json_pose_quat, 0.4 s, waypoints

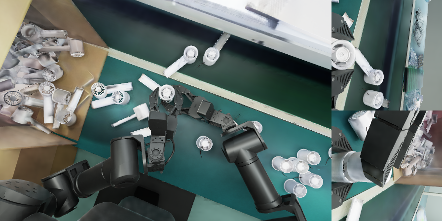R 373 76 31, 8 92 -39, 100 -8 0, 56. L 374 76 119, 81 24 -53, 28 -96 0, 56. Camera 266 32 758, 7 4 -100, 36 -93 -1
{"right": {"position": [0.373, 0.076, 0.031], "rotation": [0.372, -0.613, -0.567, -0.406], "gripper": 0.056}, "left": {"position": [0.374, 0.076, 0.119], "rotation": [0.069, -0.865, -0.125, -0.480], "gripper": 0.056}}

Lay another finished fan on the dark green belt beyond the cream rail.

{"right": {"position": [0.374, 0.076, 0.031], "gripper": 0.015}, "left": {"position": [0.375, 0.078, 0.111], "rotation": [0.068, -0.865, -0.123, -0.481], "gripper": 0.015}}
